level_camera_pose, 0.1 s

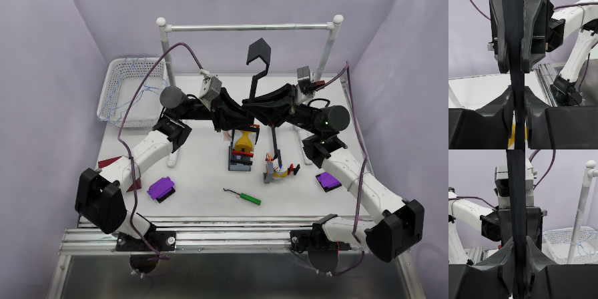R 58 501 418, -91 -39 15, 16 0 99, 12. L 68 558 416, 97 -18 -14, -15 0 -99, 13. Camera 956, 0 87 50, 100 0 0
R515625354409461515516500599012 L517640354597482486485500401013

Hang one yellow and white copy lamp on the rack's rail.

R515625354410460515516500599000 L517640354597482486485500401040
